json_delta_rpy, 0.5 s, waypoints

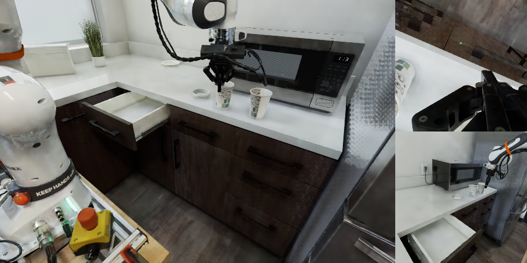R 582 -130 134, 9 2 -100, -48 88 -3, 0. Camera -44 -509 405, 66 51 -55, 62 -78 2

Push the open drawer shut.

{"arm": {"position": {"x": -111.5, "y": 173.3, "z": -46.0}, "rotation": {"roll": 0.6, "pitch": -6.5, "yaw": -25.9}}}
